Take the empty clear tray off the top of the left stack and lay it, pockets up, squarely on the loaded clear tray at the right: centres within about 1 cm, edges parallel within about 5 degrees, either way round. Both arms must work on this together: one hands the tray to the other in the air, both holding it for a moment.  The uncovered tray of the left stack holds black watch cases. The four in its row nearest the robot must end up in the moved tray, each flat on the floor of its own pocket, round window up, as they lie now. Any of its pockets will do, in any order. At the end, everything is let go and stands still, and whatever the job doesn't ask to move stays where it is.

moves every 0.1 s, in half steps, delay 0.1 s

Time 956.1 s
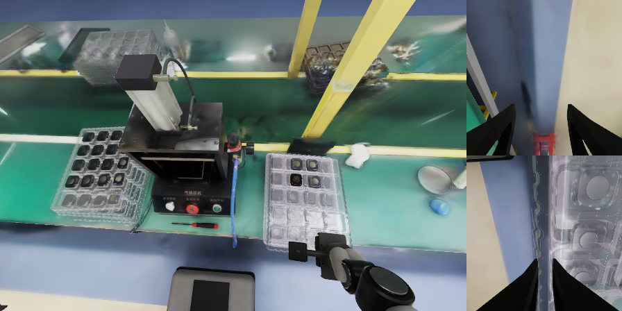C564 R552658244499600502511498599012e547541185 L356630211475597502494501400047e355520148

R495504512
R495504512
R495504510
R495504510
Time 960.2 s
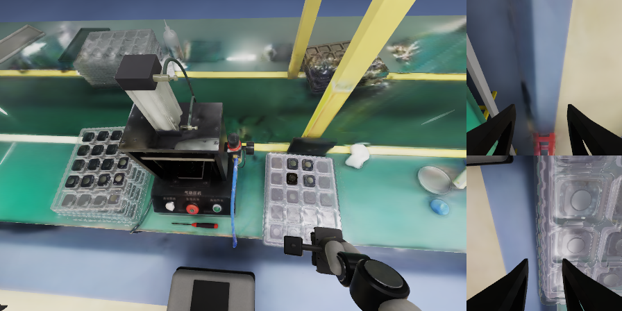C564 R549651245498600502511499599031e547537182 L356630211475597502494501400047e355520148

R507424427
R505448428
R507462447
R506474470
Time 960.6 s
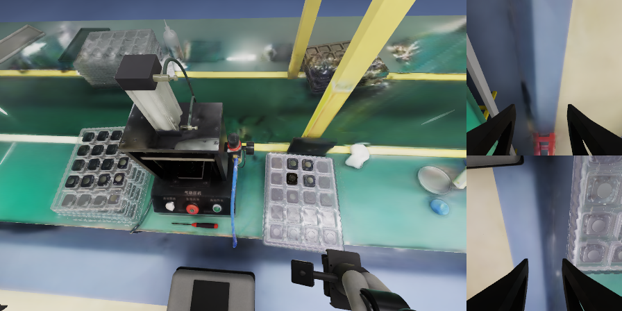C564 R549639233498600502513498599031e548527169 L356630211475597502494501400047e355520148

R500482476
R503492486
R501498492
hold
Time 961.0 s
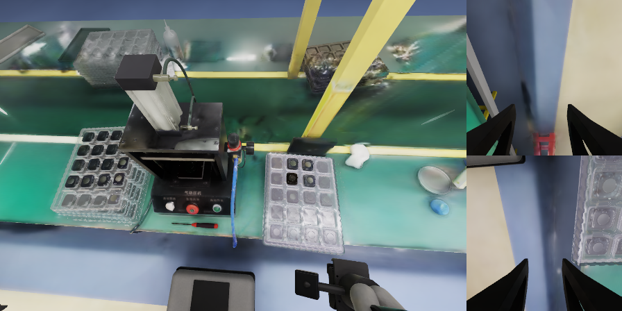C564 R549637230498600502513498599031e547525165 L356630211475597502494501400047e355520148

hold
hold
hold
hold
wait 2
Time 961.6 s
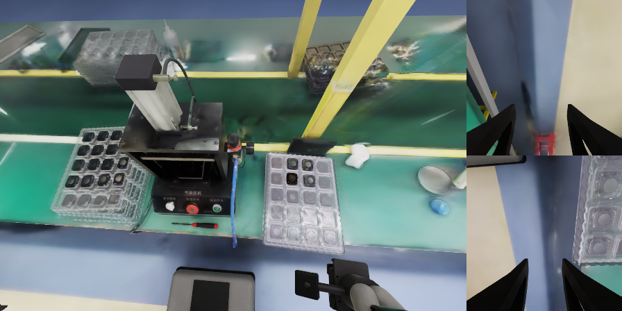C564 R549637230498600502513499599031e547525165 L356630211475597502494501400047e355520148

hold
hold
hold
hold
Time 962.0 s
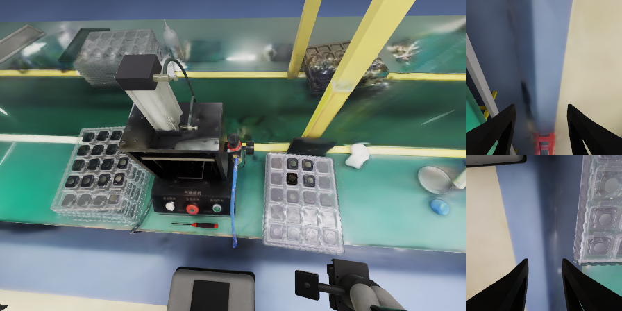C564 R549637230498600502513499599031e547525165 L356630211475597502494501400047e355520148

hold
hold
hold
hold
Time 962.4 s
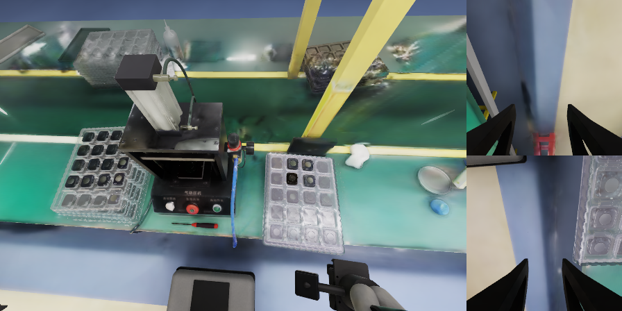C564 R549637230499600501513499599031e547525164 L356630211475597502494501400047e355520148

done
